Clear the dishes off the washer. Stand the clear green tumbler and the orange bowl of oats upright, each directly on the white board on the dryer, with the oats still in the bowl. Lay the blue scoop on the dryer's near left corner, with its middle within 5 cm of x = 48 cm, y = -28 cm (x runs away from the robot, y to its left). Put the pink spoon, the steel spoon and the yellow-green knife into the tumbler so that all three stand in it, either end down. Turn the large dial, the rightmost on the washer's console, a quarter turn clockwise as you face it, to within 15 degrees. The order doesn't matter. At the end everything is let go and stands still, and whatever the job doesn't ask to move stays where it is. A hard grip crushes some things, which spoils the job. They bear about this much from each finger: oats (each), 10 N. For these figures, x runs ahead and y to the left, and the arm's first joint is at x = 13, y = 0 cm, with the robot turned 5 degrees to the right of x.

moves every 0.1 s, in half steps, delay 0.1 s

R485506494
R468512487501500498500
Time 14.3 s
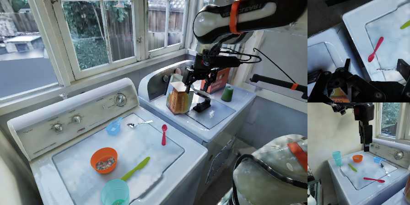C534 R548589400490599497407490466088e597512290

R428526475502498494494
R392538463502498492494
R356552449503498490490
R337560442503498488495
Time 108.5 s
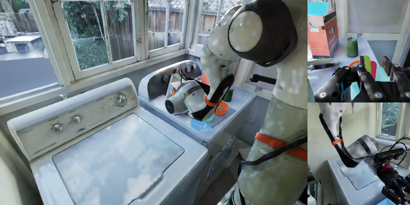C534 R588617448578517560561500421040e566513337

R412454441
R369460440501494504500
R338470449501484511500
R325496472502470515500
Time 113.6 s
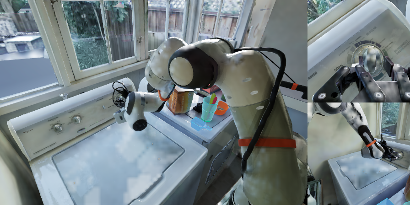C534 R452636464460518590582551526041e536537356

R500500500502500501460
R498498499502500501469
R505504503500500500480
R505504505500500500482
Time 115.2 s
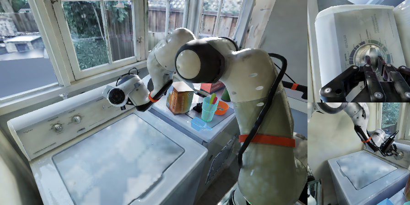C534 R451635464486561578515579441019e541536360

R507506506458538543490
R507506506467530532490
R507506506478518519490
R507506506488510507490
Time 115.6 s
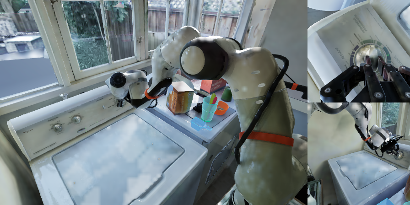C534 R451635464484572567487566426019e544536362

R507506506494504500490
R507506506
R507506506
R507506506
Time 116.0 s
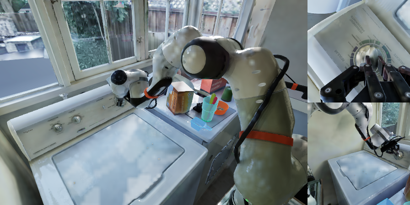C534 R451635464484573566485565425019e545536363

R507506506
R507506506
R507506504499500496526
R507506504499500496526
R507506504499500496526
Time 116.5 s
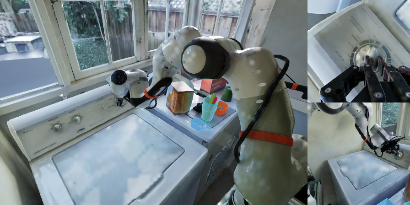C534 R451635464484573566484564425027e545536363

R505504503499500496517
R508496492499500496507
R509486482
R521464460
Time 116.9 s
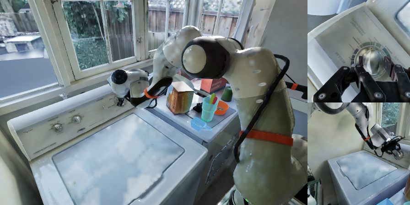C534 R452635464485574566486564425045e546534362

R534442441
R543432433
R547430432
R544444443
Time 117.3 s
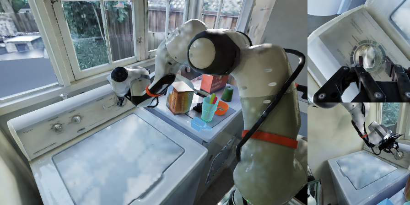C534 R455628457484574566486564425045e549529357

R537460456
R526478472
R517490484
R510496492
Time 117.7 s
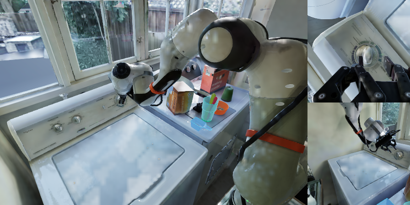C534 R458624452485574566486564425045e552524352

R507496498
R502494499
R500494500
R500494500
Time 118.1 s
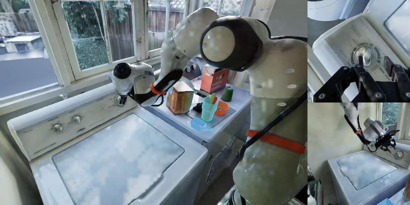C534 R459623451485574566486564425045e553523351

hold
hold
hold
hold
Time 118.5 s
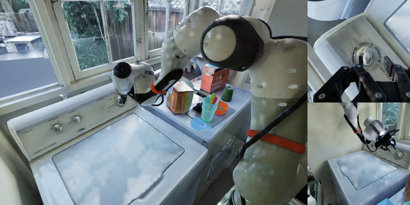C534 R459623451485574566486564425045e553523351

hold
hold
hold
hold
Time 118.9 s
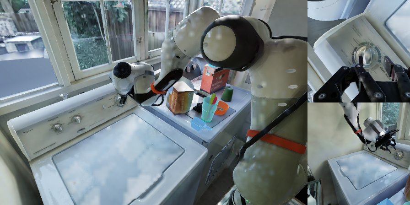C534 R459623451485574566486564425045e553523351

hold
hold
hold
hold
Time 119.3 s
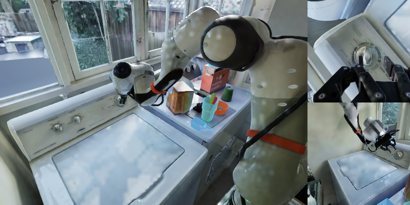C534 R459623451485574566486564425045e553523351

hold
hold
hold
hold
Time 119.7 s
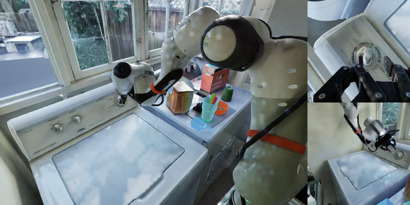C534 R459623451485574566486564425045e553523351

done
